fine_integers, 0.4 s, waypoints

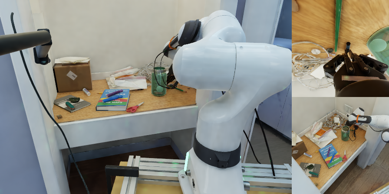R 833 149 21, 22 47 -86, -78 61 13, 14. Camera -465 144 482, 92 9 -39, 10 -99 0
83310,14883,2124,-11407,24312,4825,1413

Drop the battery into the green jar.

86216,16319,14765,-11242,23783,3535,3
